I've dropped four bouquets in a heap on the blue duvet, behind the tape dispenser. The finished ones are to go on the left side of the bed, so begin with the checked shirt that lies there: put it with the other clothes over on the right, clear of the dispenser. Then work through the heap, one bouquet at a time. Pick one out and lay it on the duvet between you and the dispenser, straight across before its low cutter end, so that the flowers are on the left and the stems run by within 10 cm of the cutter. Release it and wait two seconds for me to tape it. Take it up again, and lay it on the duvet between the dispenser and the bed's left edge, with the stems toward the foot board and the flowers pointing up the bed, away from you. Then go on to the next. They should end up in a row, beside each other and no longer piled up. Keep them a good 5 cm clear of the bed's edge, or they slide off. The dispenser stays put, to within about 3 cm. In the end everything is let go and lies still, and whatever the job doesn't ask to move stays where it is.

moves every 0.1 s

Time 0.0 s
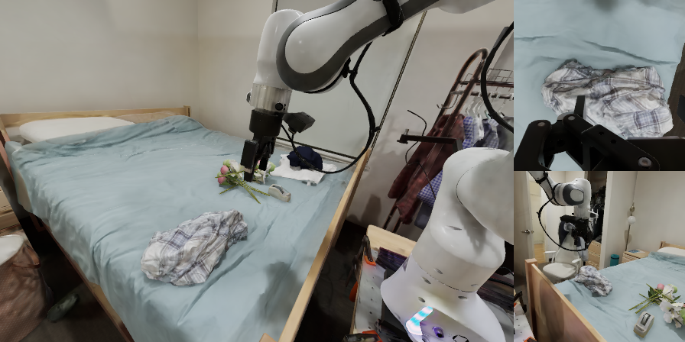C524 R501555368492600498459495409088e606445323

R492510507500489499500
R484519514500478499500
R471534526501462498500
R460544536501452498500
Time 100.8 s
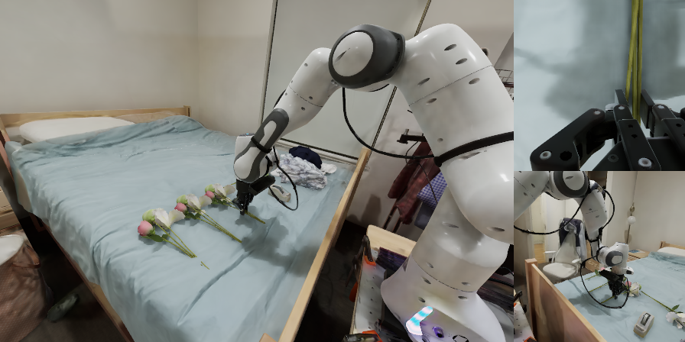C524 R495629427504600500442502419017e554481372

R491501499
R491497499498501501524
R492496498498501501524
R493496498498501501524
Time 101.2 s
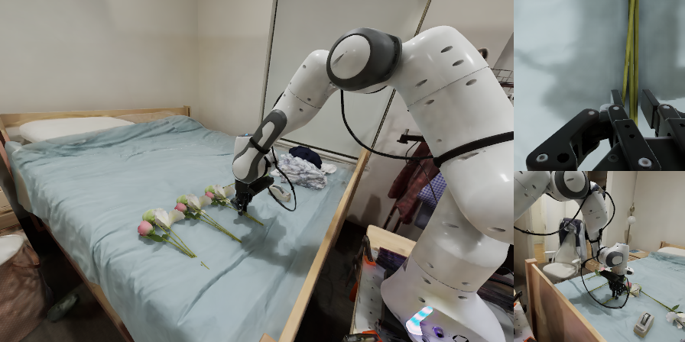C524 R493629427502600500440501420030e554482372

R497497497498500500516
R500499497498499500506
R502500497
R502500497
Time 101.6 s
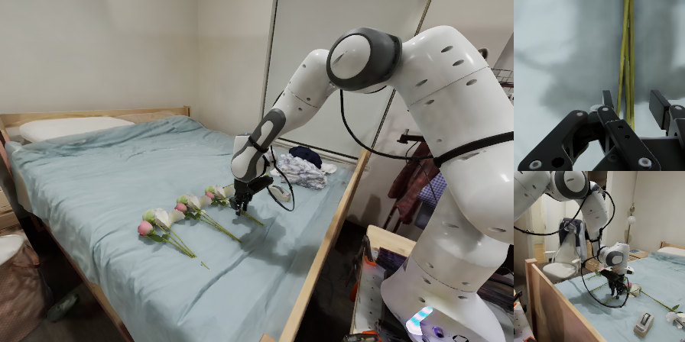C524 R493629427502600499440501420042e554482372

R501500498
hold
hold
hold
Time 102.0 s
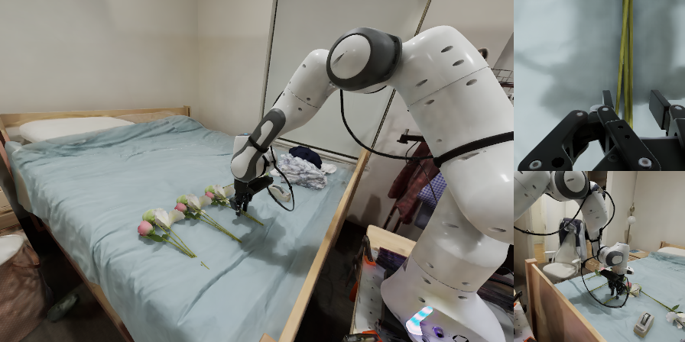C524 R493629426502600498441500419042e554482372

hold
hold
hold
hold
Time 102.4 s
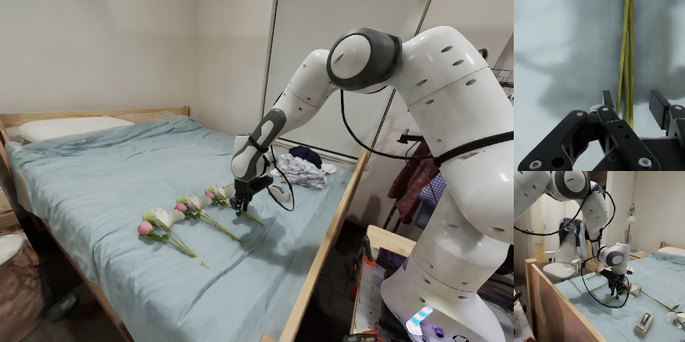C524 R493629427502600498441500419042e554482372

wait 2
R500482500
R501465500
R499446512499511500500
R497431524499521502500
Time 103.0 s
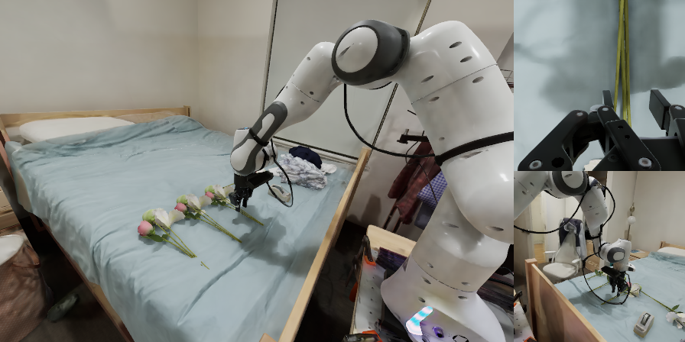C524 R492624427502600498440499420042e555480371

R495443542498537503507
R494462556498547504507
R492483564498554505510
R490498568499557505500
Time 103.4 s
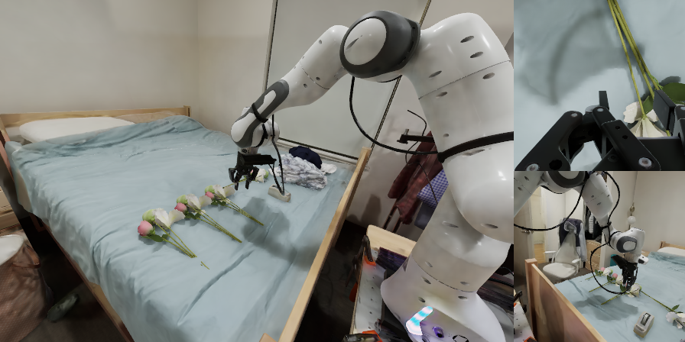C524 R490606444493600496410492458051e559476372

R486506570499558505508
R483509571500559505500
R480508572501559505508
R480506573502559505500
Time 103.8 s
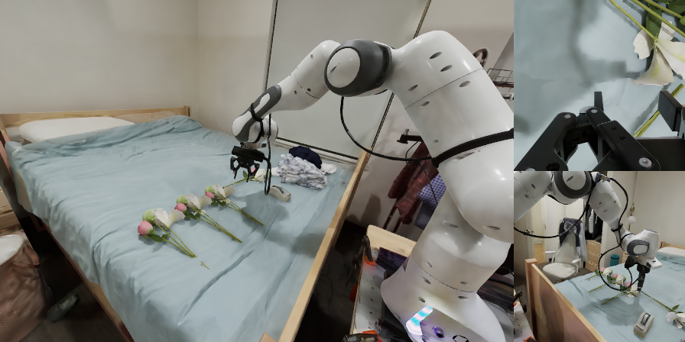C524 R487606464485599501402485516060e557485377

R480504568503554504506
R480503563504549503500
R482503550504539501500
R483503540504531500500
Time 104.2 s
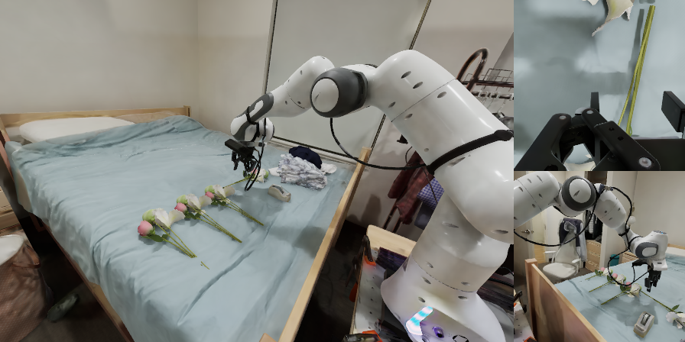C524 R484606481484598511421480558064e553495381

R486504525503520499500
R489503515503511499500
R492502508502506499500
R494501505502504499500
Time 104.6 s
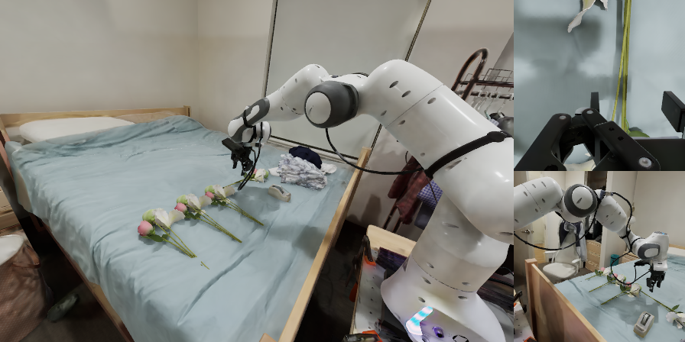C524 R482607485484598514428479566064e551500382

R496500504501503499500
R496500504501503499500
R497501503
R497501502
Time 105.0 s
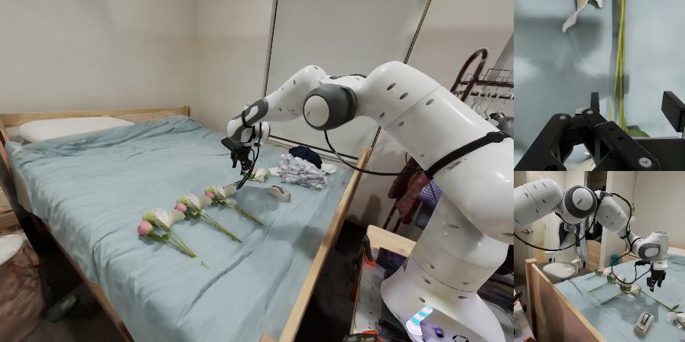C524 R481607486485598515430479568064e550502381

R499502501
hold
hold
hold
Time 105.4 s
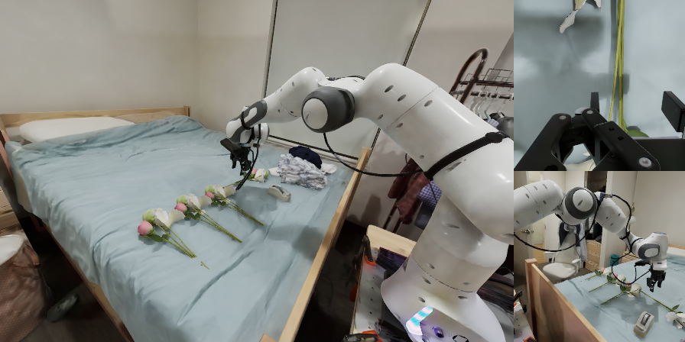C524 R481608486486598515430479568064e549503381

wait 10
R500499498
R499499498
R499499498
R496514501
R493528504
R491544508
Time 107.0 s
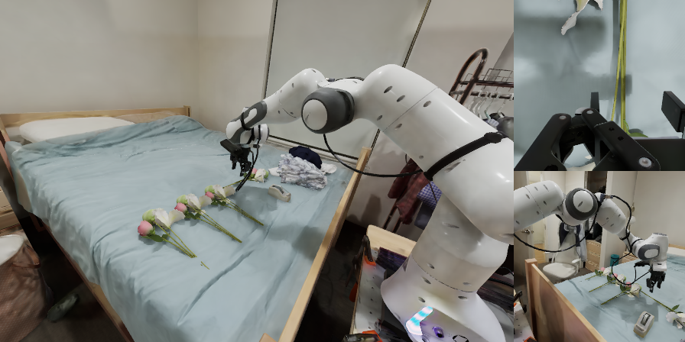C524 R481610486486598514430480568064e549505382

R490555513
R490553514
R491545513
R491533511
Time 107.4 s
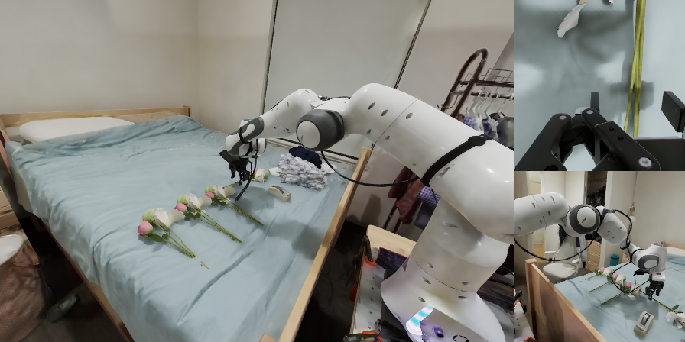C524 R481623487487598513429481568064e549515385

R491524509
R491514508
R492508507
R493507506502501501464
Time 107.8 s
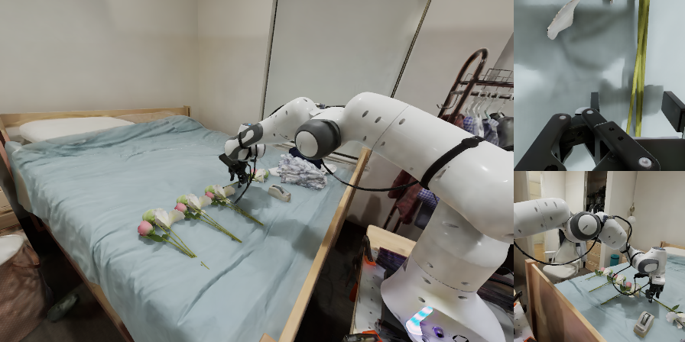C524 R479628488486598514429481568064e549521386

R494509505502501500464
R496509504502501500460
R497508504501501500460
R497507504501500500460
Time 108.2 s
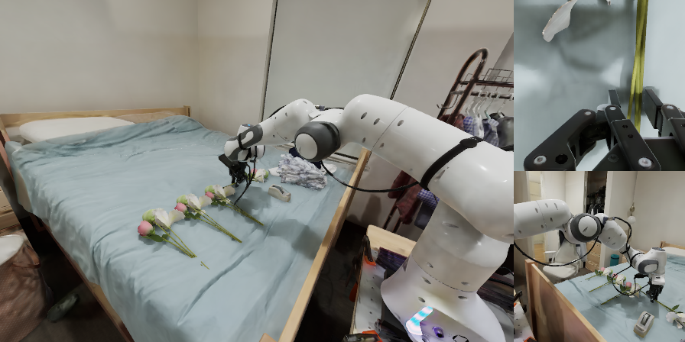C524 R479629488486598514429480568025e549523386

R497505504501500500470
R497505503501500500480
R497505503501501500484
R498505502501501500485
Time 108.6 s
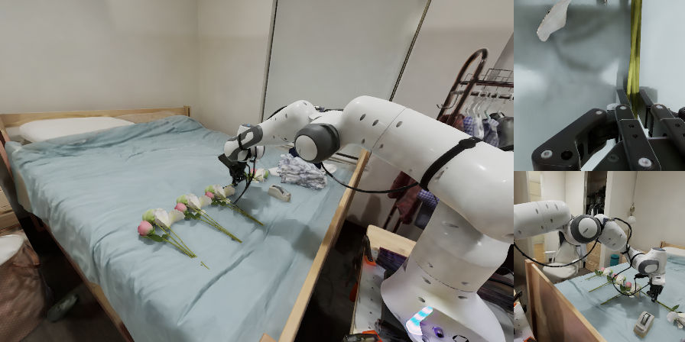C524 R478629489485598514430480568015e549524386

R499505501501501500485
R500504501
R501503501
R502502500
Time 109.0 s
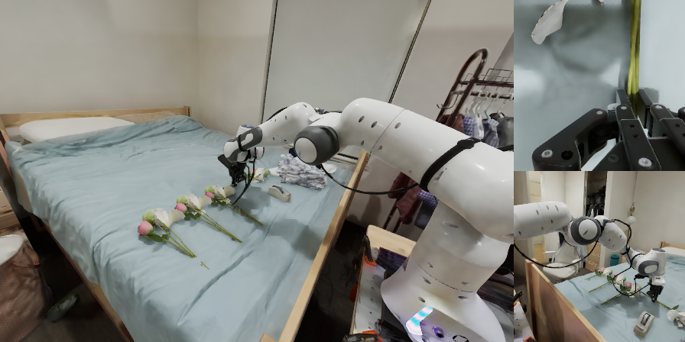C524 R478630489485598515430479568014e549525386

R502502500
R502501500
R502501500
R502501500
R502501500
R502501500
R502501500
R502501500
hold
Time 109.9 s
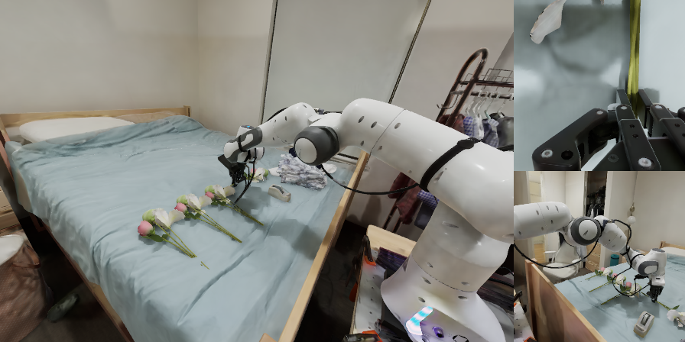C524 R478630489485598515430479568014e549525386

hold
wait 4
R501482499
R501465499
R501438498
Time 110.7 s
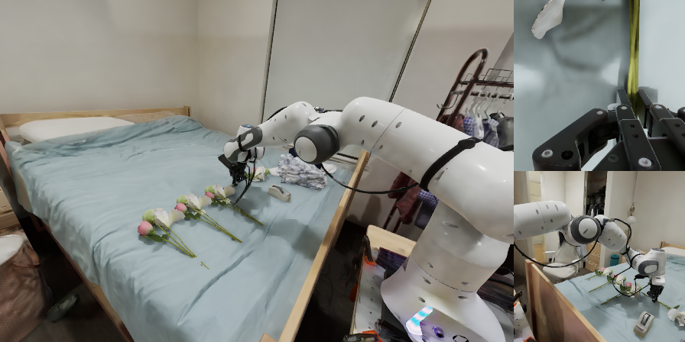C524 R478628490486598516430479568014e549523386

R499414497499499500490
R504398492498493499490
R510393485497487499490
R523407477496473497490
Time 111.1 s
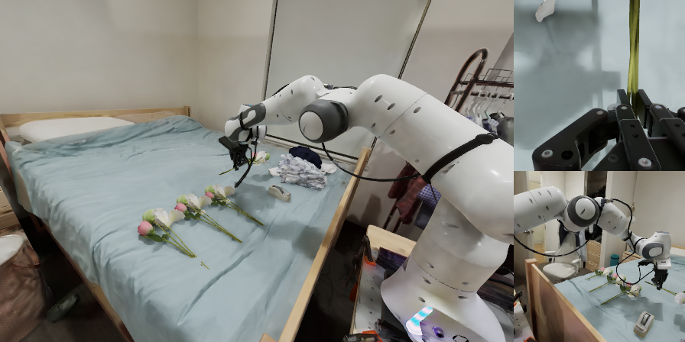C524 R479602492486597517426478563014e550507383

R535425470495462496490
R543454465495453495490
R545476462495448496490
R544493461496445497490
